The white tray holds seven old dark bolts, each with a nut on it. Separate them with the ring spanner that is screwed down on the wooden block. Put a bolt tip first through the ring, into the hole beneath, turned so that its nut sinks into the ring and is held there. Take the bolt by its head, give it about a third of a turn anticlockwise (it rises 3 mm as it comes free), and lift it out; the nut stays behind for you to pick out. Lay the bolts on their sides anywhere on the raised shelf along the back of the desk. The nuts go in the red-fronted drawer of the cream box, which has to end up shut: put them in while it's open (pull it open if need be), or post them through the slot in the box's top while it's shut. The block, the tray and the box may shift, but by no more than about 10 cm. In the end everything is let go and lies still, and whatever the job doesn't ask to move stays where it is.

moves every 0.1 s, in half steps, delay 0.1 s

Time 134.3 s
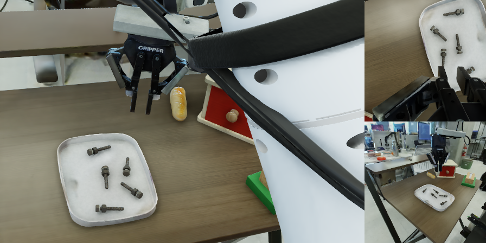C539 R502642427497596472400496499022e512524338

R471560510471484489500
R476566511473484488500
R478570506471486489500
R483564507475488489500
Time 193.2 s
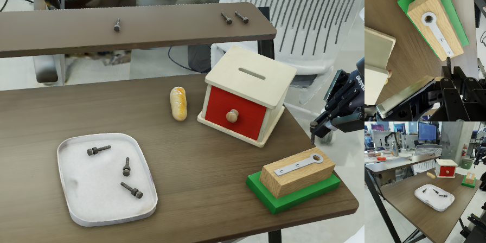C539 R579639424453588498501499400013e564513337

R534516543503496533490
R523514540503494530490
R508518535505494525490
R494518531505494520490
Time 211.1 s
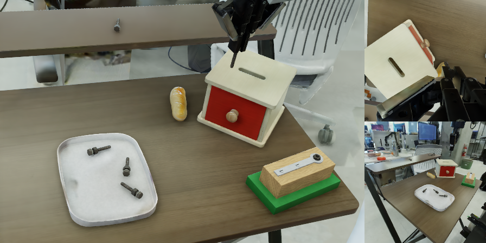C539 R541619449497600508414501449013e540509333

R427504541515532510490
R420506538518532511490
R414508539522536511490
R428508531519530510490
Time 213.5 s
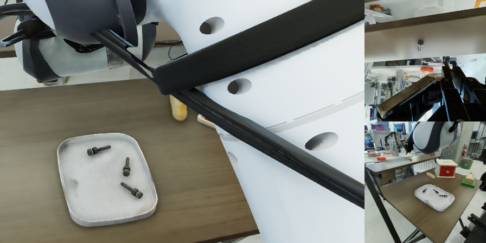C539 R478623478491562578401500489013e504532338

R440540536521502500490
R450534530516502500490
R458532524512500500490
R464528518507500501490
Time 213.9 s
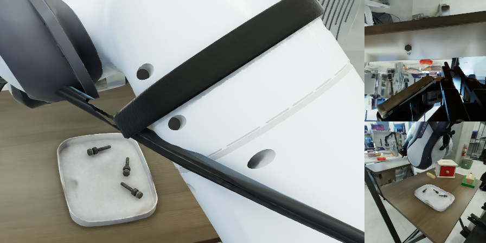C539 R473629482492556583401501490013e497543340

R468526513
R472522511
R472520511
R474520510
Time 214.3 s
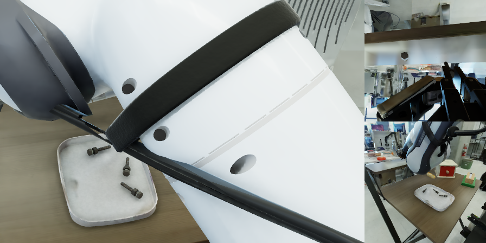C539 R472633483492555583401501490013e496547341

R474522510
R475524509
R475518509
R475514509
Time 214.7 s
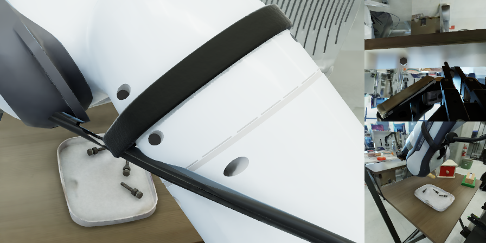C539 R472635483492555583401501490013e495549341

R475510509
R477508508
R476508507
R476508507
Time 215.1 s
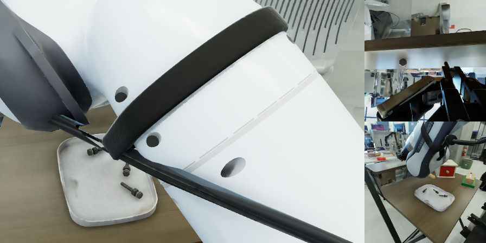C539 R472635483492554584401501490013e495550342

R478508506
R483508503
R488508500
R495508496
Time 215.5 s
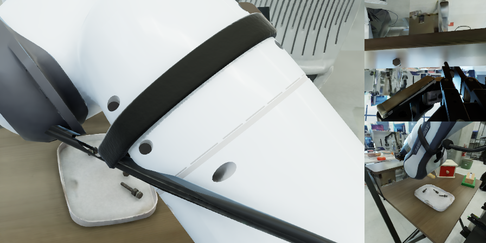C539 R469636484491552585401500489013e494552342

R500506496
R504506495
R504506495
R504506495
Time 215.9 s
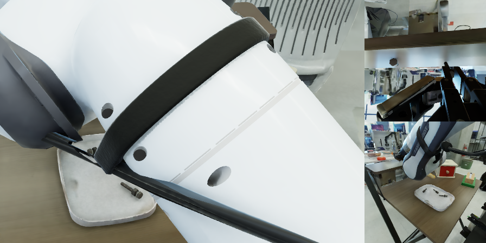C539 R468636484491552585401500489013e494553341

R504506495
R504506495
R504506495
R504506495
R504506495
R504506495
R504506495
R504506495
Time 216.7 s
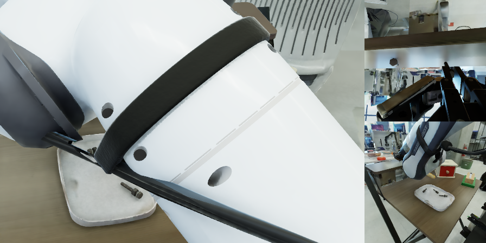C539 R468636484491553585401500490013e494553341

R504506495
R504506495500500500514
R504506495500500500511
R504506495500500500510
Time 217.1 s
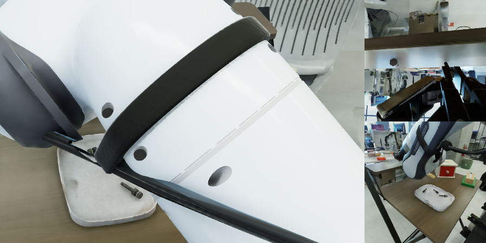C539 R469637484492554584400501490017e494553341

R495486503
R490462503506498503500
R492446498506498503500
R501426490504498503500
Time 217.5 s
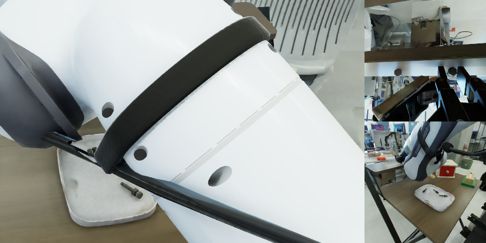C539 R470639483493555583400501491023e494552341

R510410481501498502500
R532412468495498498500
R553420459489498497500
R556436457487496498500
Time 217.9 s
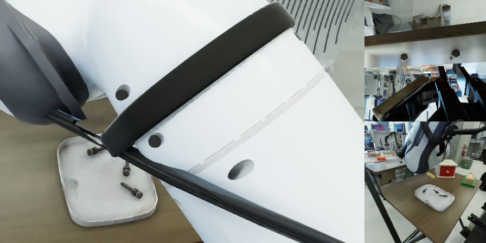C539 R474631481494557582400500492023e496543339

R564448455486496499500
R573454454486496499500
R583456456485496497500
R588458457483496498500
